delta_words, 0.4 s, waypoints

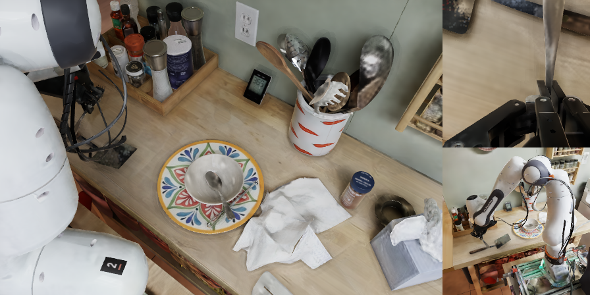R -361 766 663, 0 100 -1, -96 0 28, 7. Camera 821, 1 82 57, 100 -1 0

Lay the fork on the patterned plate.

R right 125 up 40 near 74 tipnear 2 cw 4 tipright 7 close 7
